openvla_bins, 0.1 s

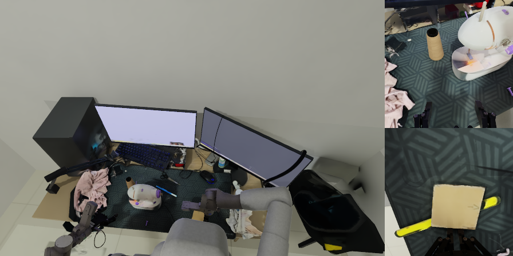R 80 535 1086, 0 68 73, 23 -71 67, 8. L -438 451 985, 35 -12 93, 90 34 -29, 70. Camera 1168, 3 -68 -73

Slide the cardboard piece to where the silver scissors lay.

120 127 129 127 124 126 33 128 128 128 128 128 128 255
